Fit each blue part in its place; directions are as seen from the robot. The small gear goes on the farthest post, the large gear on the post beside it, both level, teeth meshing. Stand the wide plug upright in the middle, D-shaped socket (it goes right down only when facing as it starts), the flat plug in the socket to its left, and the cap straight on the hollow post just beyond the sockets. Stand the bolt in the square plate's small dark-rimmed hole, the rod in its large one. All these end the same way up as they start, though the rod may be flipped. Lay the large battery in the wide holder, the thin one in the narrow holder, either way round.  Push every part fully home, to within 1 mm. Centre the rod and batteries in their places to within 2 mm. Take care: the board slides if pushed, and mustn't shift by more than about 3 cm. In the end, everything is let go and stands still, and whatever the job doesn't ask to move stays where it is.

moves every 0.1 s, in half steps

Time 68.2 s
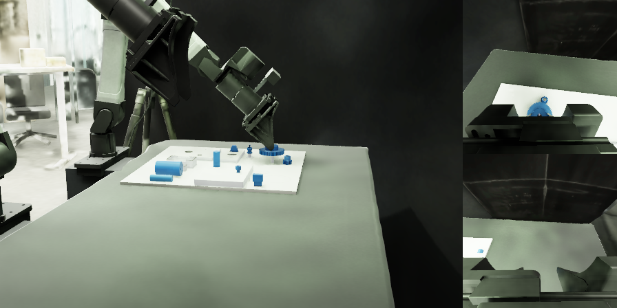C513 R481528449575565487484499401073 L525575581573568496494501400030

L498516502503502505490
L498518502503502505490
L500516502
L500514502
L498514502
L494526501503502507490
L489536502502502511490
L487536501502502511490
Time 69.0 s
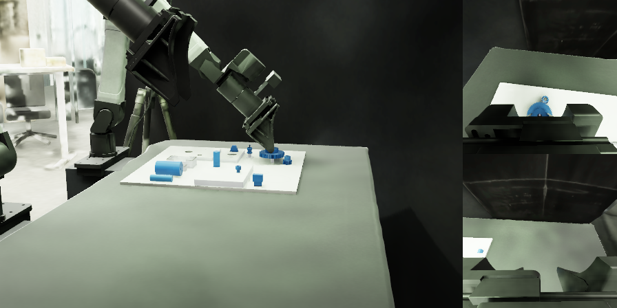C513 R481528449575565487484499401073 L525577581572569496494501400030

L487536501502502511490
L485536501502502511490
L487534501502500511490
L488532499502500511490
L490530500500500508490
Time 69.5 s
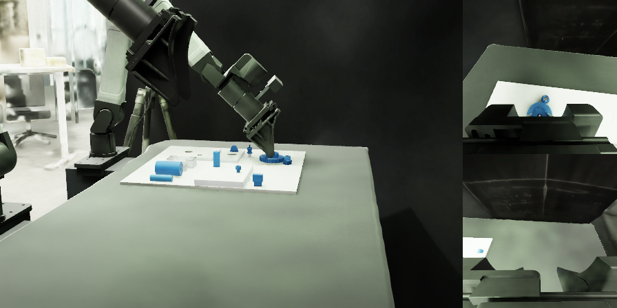C513 R481528449575565487484499401073 L525580581571570496494501400030

L490528500500500508490
L492524500501500506490
L494520501
L494518501
L494518501
L498508500500500502490
L504500499500500498490
L504500499
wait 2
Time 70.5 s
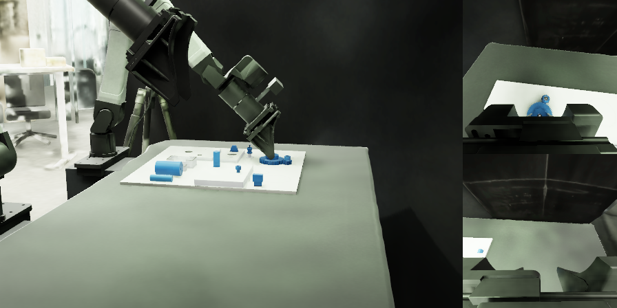C513 R481528449575565487484499401073 L525581581571571496494501400030

hold
hold
hold
hold
L500498500500500500518
L502498500500500500518
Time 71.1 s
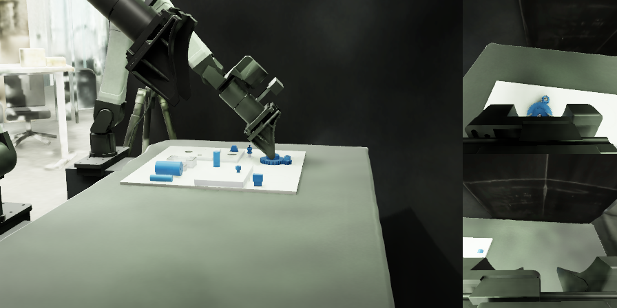C513 R481528449575565487484499401073 L525581581571570496494500400039

L502490500500500498517
L504482499501500496500
L506468499500500492500
L510454500501500488500
L513438499499500484500
